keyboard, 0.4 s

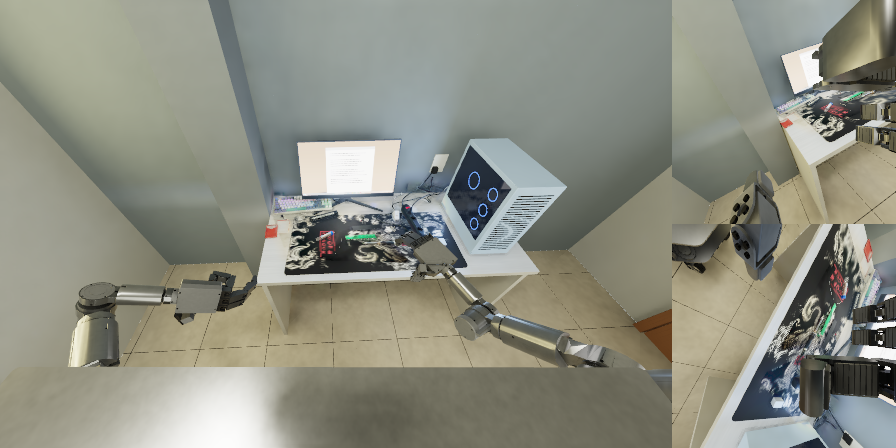R 302 735 502, -15 96 23, -3 23 -97, 123, tips -60 -29 152, -103 -169 146, -78 -189 142, -6 -90 64. L -381 692 387, -32 49 81, 94 6 33, 129, tips -62 47 147, -95 192 126, -74 219 119, -11 105 32. Base. Camera 947, 1 72 69, 100 -1 0

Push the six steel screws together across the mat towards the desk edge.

R> x1 B 18 9 -0.2
